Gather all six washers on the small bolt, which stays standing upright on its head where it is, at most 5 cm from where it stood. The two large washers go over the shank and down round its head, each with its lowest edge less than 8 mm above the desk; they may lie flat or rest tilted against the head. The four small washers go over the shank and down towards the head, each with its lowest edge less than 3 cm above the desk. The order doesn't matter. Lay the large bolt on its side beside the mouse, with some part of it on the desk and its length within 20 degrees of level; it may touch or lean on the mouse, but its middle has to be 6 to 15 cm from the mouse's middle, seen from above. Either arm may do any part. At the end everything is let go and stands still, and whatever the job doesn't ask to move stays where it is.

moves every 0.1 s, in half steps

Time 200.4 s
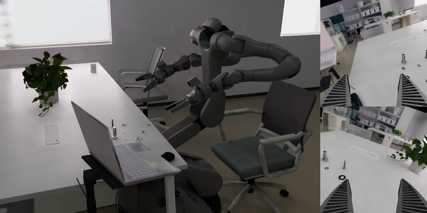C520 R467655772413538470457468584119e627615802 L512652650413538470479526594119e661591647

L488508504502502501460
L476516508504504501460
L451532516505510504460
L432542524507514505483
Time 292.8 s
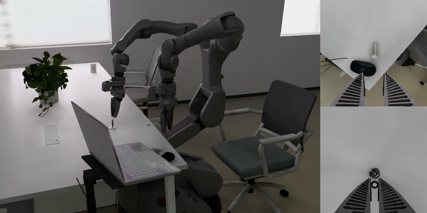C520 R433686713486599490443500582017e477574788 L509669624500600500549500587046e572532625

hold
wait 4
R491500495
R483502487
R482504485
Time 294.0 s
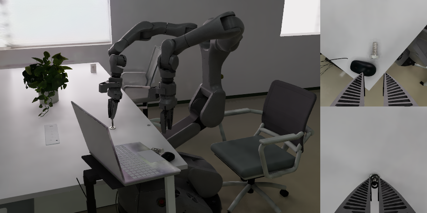C520 R429687710486599490443500582017e477577783 L509669624500600500549500587046e572532625

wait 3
R498500499
R498502499
R498502499
R498504499
R498504499
hold
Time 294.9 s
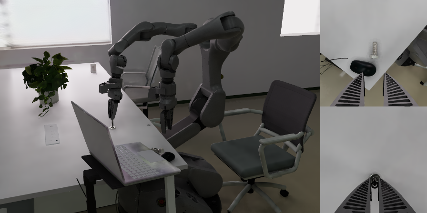C520 R429688710486599490442500582017e477577783 L509669624500600500549500587046e572532625

R498504499
R498504499
hold
R497504501
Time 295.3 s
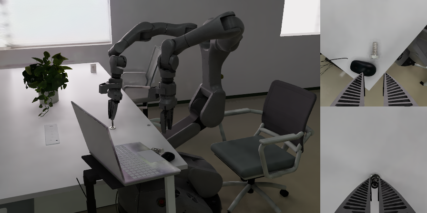C520 R429688710486599490442500582017e477578783 L509669624500600500549500587046e572532625

R497506501
R499506502
R499508502
R499510502
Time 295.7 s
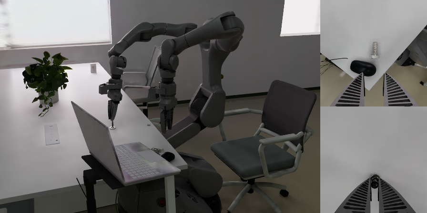C520 R429689710486598490442500582017e477578782 L509669624500600500549500587046e572532625

R499512502
R499512502
R499512502
R499512504
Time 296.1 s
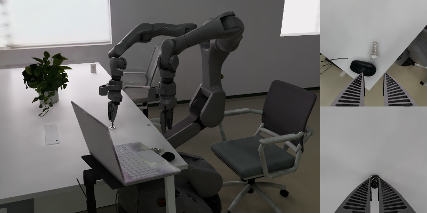C520 R429691710486598490442500582017e478580782 L509669624500600500549500587046e572532625

R499512504
R499512502
R499514502
R499514502
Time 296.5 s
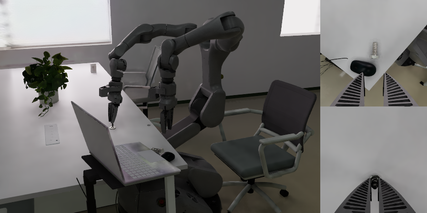C520 R429693710486598490442500582017e478581782 L509669624500600500549500587046e572532625

R499512502
R499512502
R499512504
R499510504
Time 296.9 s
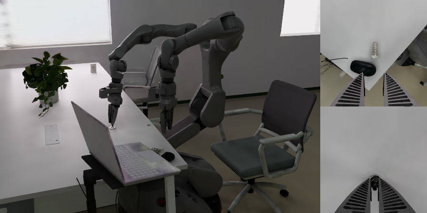C520 R429695710486599490442500582017e478582782 L509669624500600500549500587046e572532625

R499506502
R499506502
R497504501
R497504503
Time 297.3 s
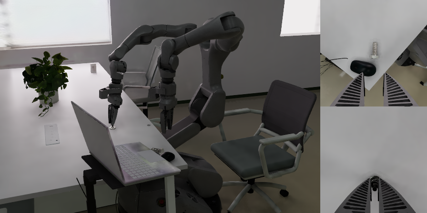C520 R429696710486598490443500582017e478582781 L509669624500600500549500587046e572532625

R499502504
R501502504
hold
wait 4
R500500500500502500516
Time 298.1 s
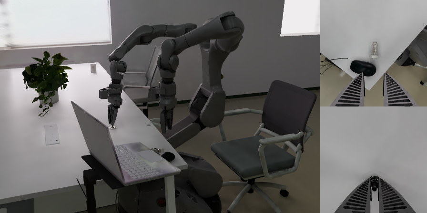C520 R429696710486598490443500582019e478582781 L509669624500600500549500587046e572532625

R500500500500502500516
R501500498500502500511
hold
hold
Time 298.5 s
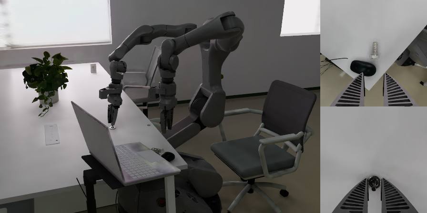C520 R428696710486598491443500582032e478582781 L509669624500600500549500587046e572532625

hold
hold
R501486498
R500470500
R500448500
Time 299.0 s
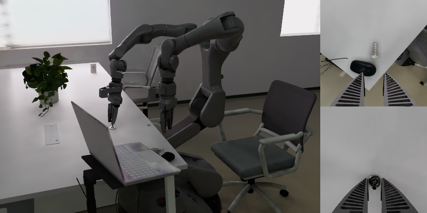C520 R429693710486599491444499583032e478581782 L509669624500600500549500587046e572532625

R500432500
R508446501
R518466504
R535488509501498498500
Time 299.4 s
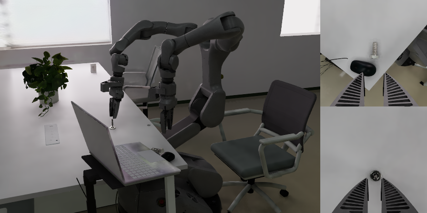C520 R432686711486599491443499582032e477575786 L509669624500600500549500587046e572532625

R548498513501496498500e498496535
R575510521501494496500e499500549
R597520525502494494500
R612524530504494495500
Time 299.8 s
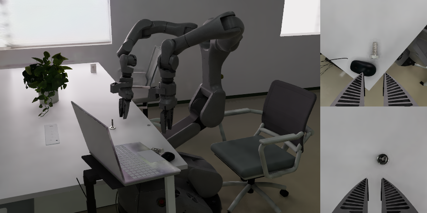C520 R449689715489599493440499580032e477575794 L509669624500600500549500587046e572532625

R616524532504494495500
R621522531504494495500
R618522533504494495500
R607520528502494494500e503482516
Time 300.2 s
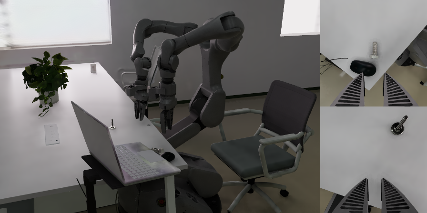C520 R473694722493600496436499577032e477575801 L509669624500600500549500587046e572532625

R594518524502496494500e501478504
R562506510
R545504506501496498500
R526504505e500476489
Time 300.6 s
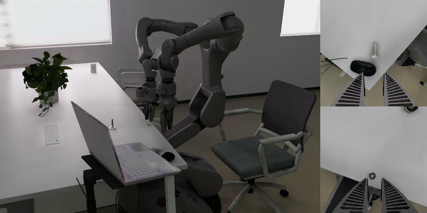C520 R486697725496600497435500576032e478572801 L509669624500600500549500587046e572532625

R515504505e499470485
R502494494
R499494496
R499498497
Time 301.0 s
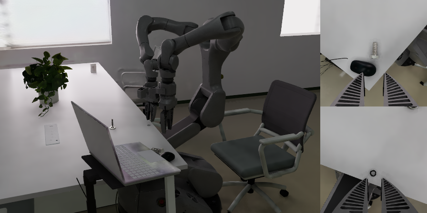C520 R487697726496600497434500575032e477569799 L509669624500600500549500587046e572532625

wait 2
R490504488500500500492
R481512476500500500492
R486522476500500500495
R492526482e498506470
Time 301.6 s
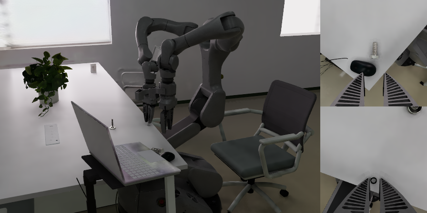C520 R484700722496600497435500576023e477570796 L509669624500600500549500587046e572532625

R497522490e498498476
R498516495
R499506497
hold
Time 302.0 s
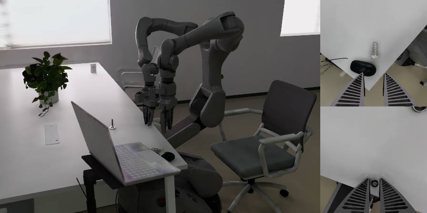C520 R483702721496600497435500576023e477570793 L509669624500600500549500587046e572532625

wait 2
R499504497
R499506497
R496506499
R498504499
hold
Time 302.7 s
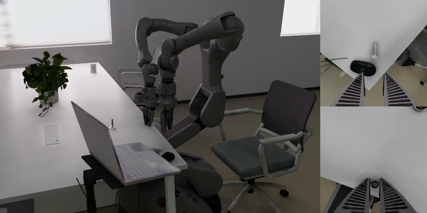C520 R483703721496600497435500576023e477571793 L509669624500600500549500587046e572532625

hold
hold
hold
R498502499
R498504499
hold
R500500500
hold
hold
hold
hold
hold
hold
hold
hold
hold
hold
R500502500
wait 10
R500502500500500500493
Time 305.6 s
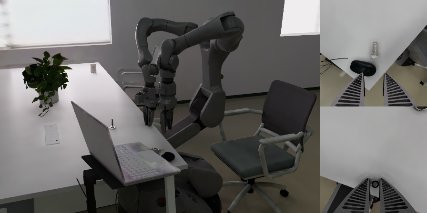C520 R484703721496600497435500576022e477571793 L509669624500600500549500587046e572532625

R500502500500500500493
R500502500500500500495
R500496500
R500494500
R500496500
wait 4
R496484499
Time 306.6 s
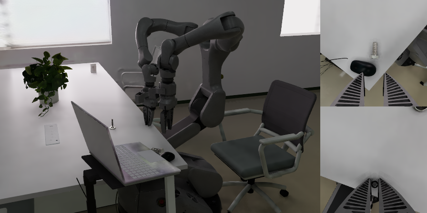C520 R483703721496600497435500576017e477570793 L509669624500600500549500587046e572532625

R494472498
R470456493
R448448492497502501500
R413446483493506506500
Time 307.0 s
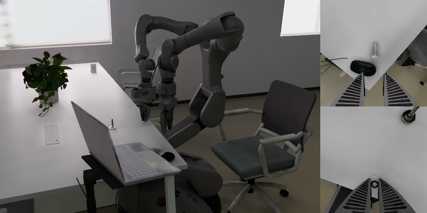C520 R476695720495600496436500577017e477566794 L509669624500600500549500587046e572532625

R394448480493508508500
R384450479493508508500
R382452478495508509500
R384462481495506507500
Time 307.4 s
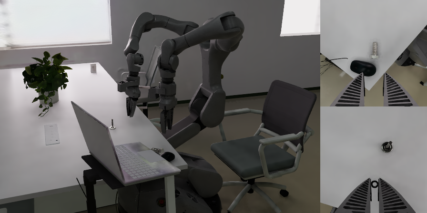C520 R454686717489599492441500581017e478564795 L509669624500600500549500587046e572532625

R386470480495504507500e496528482
R407488485496504505500e495540479
R429508495
R457514495
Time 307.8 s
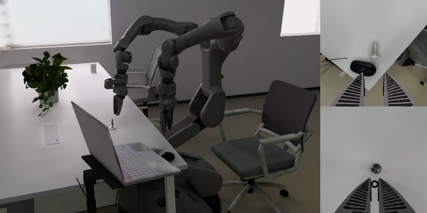C520 R436683714486599490443500582017e477569791 L509669624500600500549500587046e572532625

R472512494500500500500
R491512497
R499512497
R503508499
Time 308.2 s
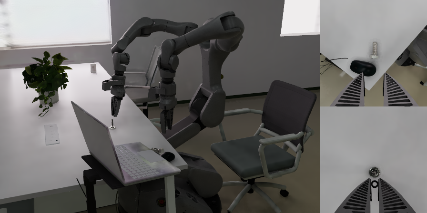C520 R433685713486599490443500582017e477571789 L509669624500600500549500587046e572532625

R501504498
hold
hold
R494504493
R486504486
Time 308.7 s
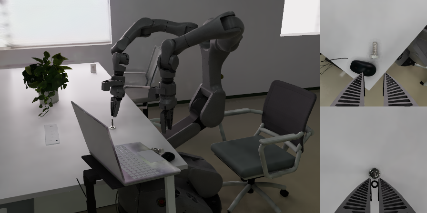C520 R432685713486598490443500582017e477572787 L509669624500600500549500587046e572532625

R486506486
R486508486
R490510488
R495510492
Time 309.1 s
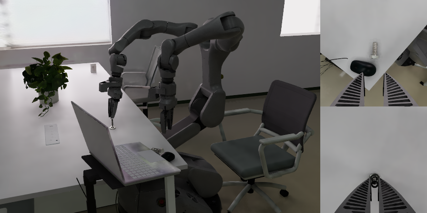C520 R429686710486598490443500582017e477574783 L509669624500600500549500587046e572532625

R499508496
R503508499
R503506499
hold
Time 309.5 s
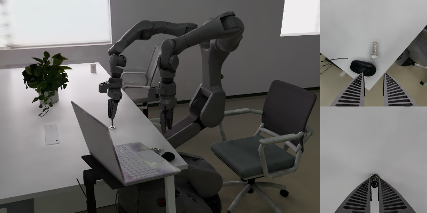C520 R429687710486599490443500582017e477575782 L509669624500600500549500587046e572532625

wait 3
R502502501
hold
R502502501
R502504501
R502504501
R500504500
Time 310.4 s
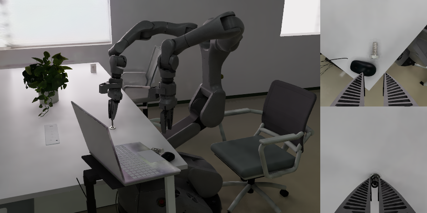C520 R429688710486599490443500582017e477576782 L509669624500600500549500587046e572532625

hold
R498504499
R498504499
R498504499
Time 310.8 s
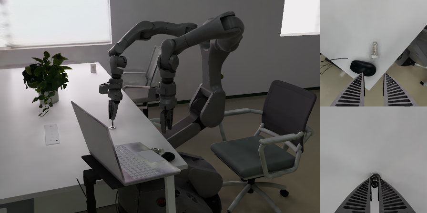C520 R430689710486599490443500582017e477576782 L509669624500600500549500587046e572532625

R496504501
R496508501
R496510501
R496512501
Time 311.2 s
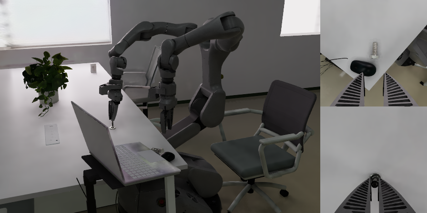C520 R430690710486599490443500582017e477577782 L509669624500600500549500587046e572532625

R496512501
R496512501
R496512501
R497512501
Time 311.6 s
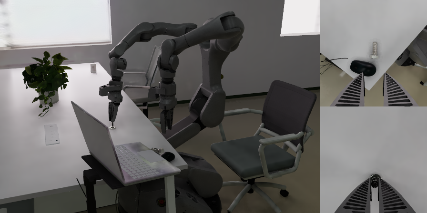C520 R429692710486599490443500582017e477578782 L509669624500600500549500587046e572532625

R497512501
R497512503
R497514503
R495512502
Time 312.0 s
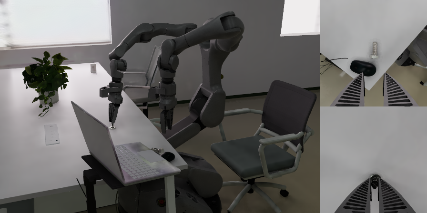C520 R430694710486599490443500582017e478579782 L509669624500600500549500587046e572532625

R496512501
R496512501
R497510503
R497508503
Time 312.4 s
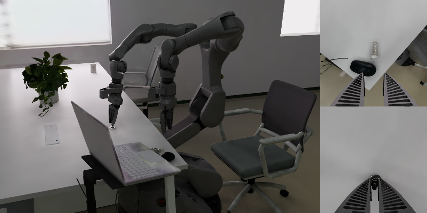C520 R430696710486599490443500582017e478580781 L509669624500600500549500587046e572532625

R495506502
R497504501
R497502503
R497502503
R495502502
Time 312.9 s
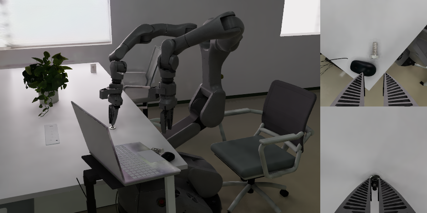C520 R429696710486599490443500582017e478580781 L509669624500600500549500587046e572532625

hold
hold
hold
hold
R500500500500500500516
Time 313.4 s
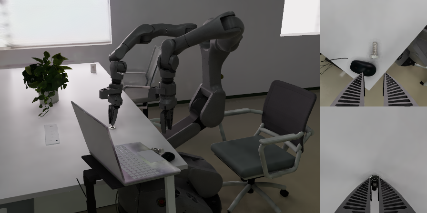C520 R429696710486599490443500582019e478580781 L509669624500600500549500587046e572532625

R500500500500500500516
R500500500500500500511
hold
hold
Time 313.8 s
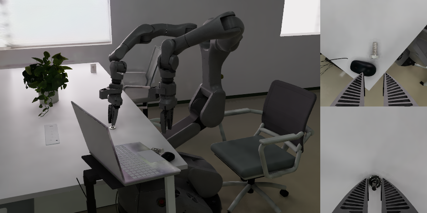C520 R429696710486599490443500582031e478580781 L509669624500600500549500587046e572532625

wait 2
R500484500
R500470500
R501448498
R503434499
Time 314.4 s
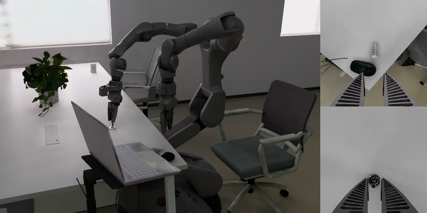C520 R429691710486599490443500582032e477577782 L509669624500600500549500587046e572532625

R508444501
R514460507499500502500
R521474512496500505500
R522478515492502510500e498482574
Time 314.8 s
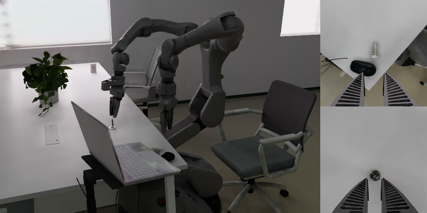C520 R432684712483598489443499582032e477571790 L509669624500600500549500587046e572532625

R533480527489502513500e504484599
R544480531486500514500
R553476541486500516500
R559472543487502519500
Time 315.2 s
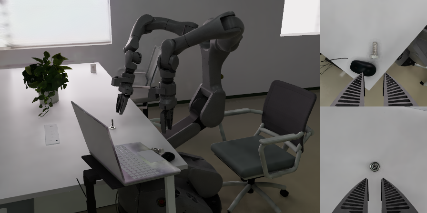C520 R442681719473594482442499582032e480569810 L509669624500600500549500587046e572532625

R563472544484502520500
R565472543482502519500
R552476534486502514500
R536480524490502511500
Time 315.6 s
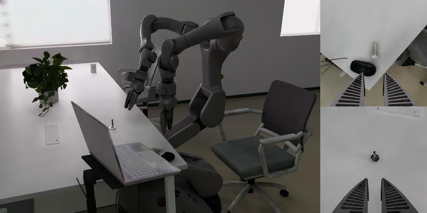C520 R453678727462588473442500582032e487571828 L509669624500600500549500587046e572532625

R520486514493502508500
R514490509e512484515
R505494504e502478501
R496486494
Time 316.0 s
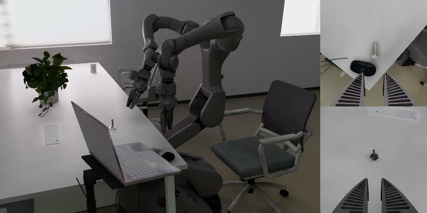C520 R455677728459587472443500582032e490570832 L509669624500600500549500587046e572532625

R501494498
hold
hold
hold
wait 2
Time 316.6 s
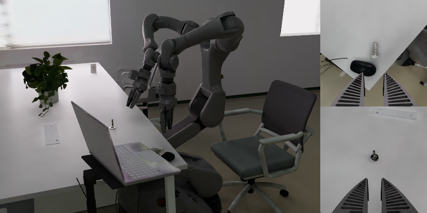C520 R455676728459587472443500582032e490570832 L509669624500600500549500587046e572532625

hold
hold
hold
hold
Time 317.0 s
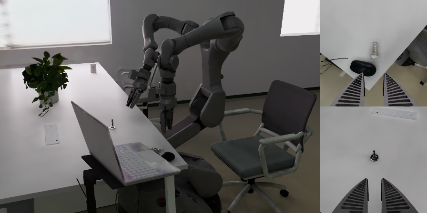C520 R455676728459587472443500582032e490570832 L509669624500600500549500587046e572532625

hold
hold
hold
hold
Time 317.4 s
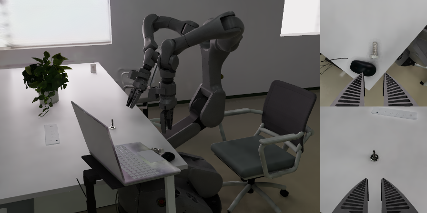C520 R455676728459587472443500582032e490570832 L509669624500600500549500587046e572532625

hold
hold
hold
hold
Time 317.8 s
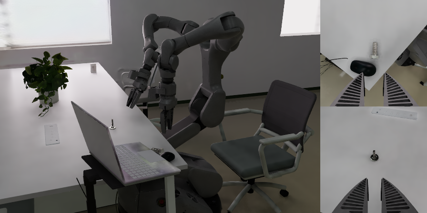C520 R455676728459587472443500582032e490570832 L509669624500600500549500587046e572532625

done
